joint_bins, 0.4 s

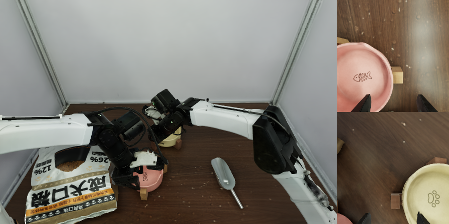R joints 49 138 122 -37 1 2, 407 57 99, 40 43 -81, 73 -68 0, 55. L joints -49 97 70 -48 15 44, 204 105 103, -4 -34 -94, -100 7 1, 55. Camera -161 9 669, 78 0 -63, -1 -100 0

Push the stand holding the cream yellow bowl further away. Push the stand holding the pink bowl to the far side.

126 141 132 137 128 130 149 125 135 116 149 128 125 148
